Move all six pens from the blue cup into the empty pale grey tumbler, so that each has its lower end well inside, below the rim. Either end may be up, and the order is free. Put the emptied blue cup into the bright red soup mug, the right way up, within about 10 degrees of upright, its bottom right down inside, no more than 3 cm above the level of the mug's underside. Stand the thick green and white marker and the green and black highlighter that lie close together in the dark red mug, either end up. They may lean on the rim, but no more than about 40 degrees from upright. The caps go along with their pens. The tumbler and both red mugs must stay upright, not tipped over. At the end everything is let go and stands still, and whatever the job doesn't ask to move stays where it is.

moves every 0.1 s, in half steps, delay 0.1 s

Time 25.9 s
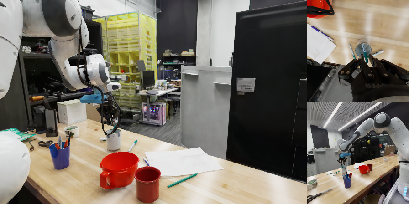C512 R444580480517598509414510550023e430473362

hold
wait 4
R497474497
R492450493
R460436465497498503507
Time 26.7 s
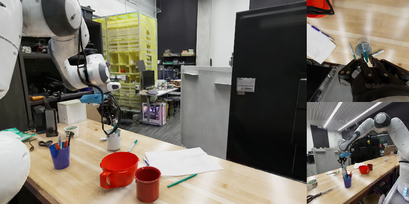C512 R444578480517598510414510550023e429472360

R428432433492496506507
R393452397489494509505
R373472372488494511500
R365488357488496511500
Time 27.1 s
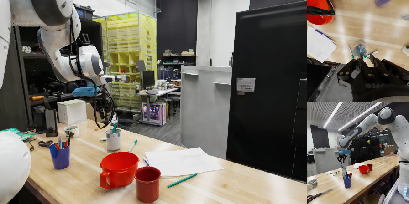C512 R435571474515598510413509548030e427468354

R367496352486498511500
R377498359489498509500
R387496368491498508500
R413496395492498506500
